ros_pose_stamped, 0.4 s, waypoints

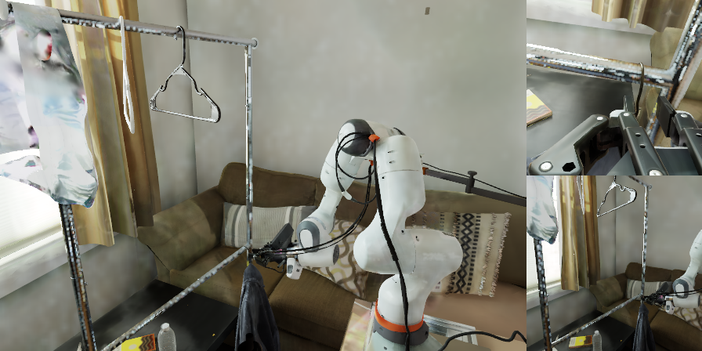R 552 -243 392, 97 -6 -25, -3 -99 13, 28. Camera -7 840 1078, 41 -87 -28, -90 -43 0
pose: {position: {x: 0.5522, y: -0.2427, z: 0.3923}, orientation: {x: 0.790, y: 0.028, z: 0.609, w: 0.060}}
gripper: {position: 0.0283}

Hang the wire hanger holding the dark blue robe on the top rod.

pose: {position: {x: 0.5652, y: -0.2404, z: 0.3876}, orientation: {x: 0.792, y: 0.031, z: 0.606, w: 0.060}}
gripper: {position: 0.0288}
